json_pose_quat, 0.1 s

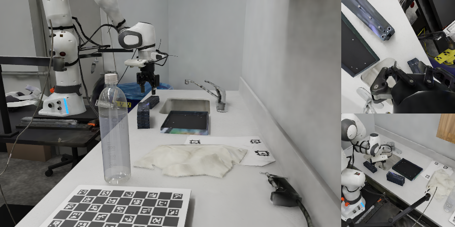R 373 93 98, 0 -1 -100, -81 58 0, 76. Camera 635 -1264 387, -10 95 -28, 99 11 -1
{"arm": {"position": [0.373, 0.093, 0.098], "rotation": [0.003, 0.456, -0.890, 0.002], "gripper": 0.076}}

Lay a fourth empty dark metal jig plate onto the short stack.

{"arm": {"position": [0.371, 0.132, 0.085], "rotation": [0.003, 0.525, -0.851, 0.002], "gripper": 0.077}}
